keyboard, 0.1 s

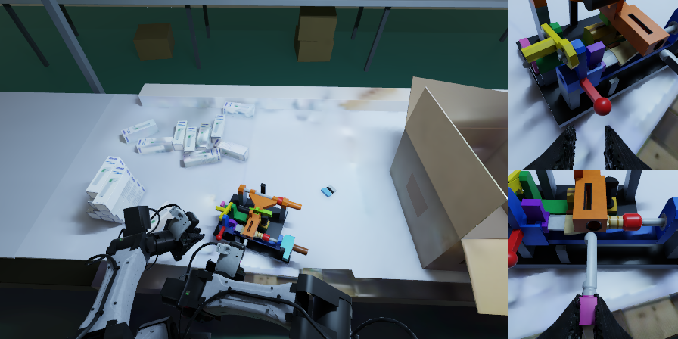R -58 729 257, 29 59 75, 93 1 -36, 9. L -169 723 332, 69 57 46, 59 -7 -80, 22. Camera 872, -1 78 62, 100 1 0

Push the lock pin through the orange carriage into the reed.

R> x9
